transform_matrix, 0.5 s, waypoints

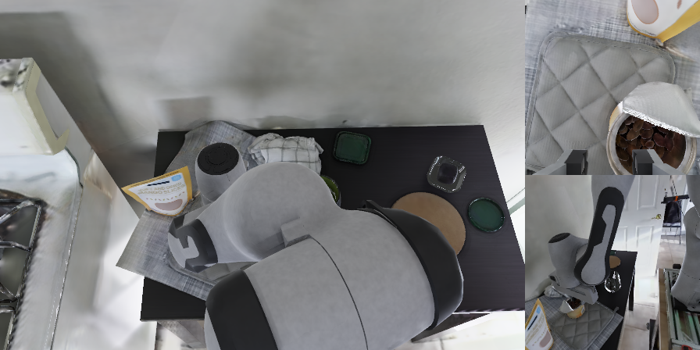R 463 205 110, 0 0 -100, 99 -17 0, 31. Camera 112 129 1026, 45 0 -89, 1 -100 0
matrix: 0.166 0.986 -0.001 0.463 0.986 -0.166 0.001 0.205 0.001 -0.001 -1.000 0.110; gripper: 0.031

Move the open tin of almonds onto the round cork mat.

matrix: 0.173 0.985 -0.002 0.462 0.985 -0.173 -0.002 0.200 -0.002 -0.002 -1.000 0.068; gripper: 0.032
